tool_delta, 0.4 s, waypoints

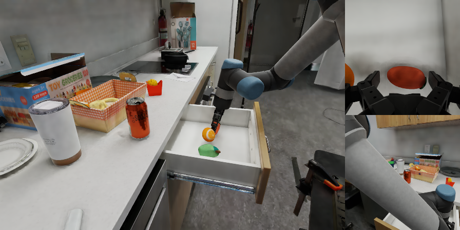R 176 479 772, -16 99 4, 39 2 92, 83. Camera 359, -2 47 88, 100 4 0

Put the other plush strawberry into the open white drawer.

R527497355500502496501
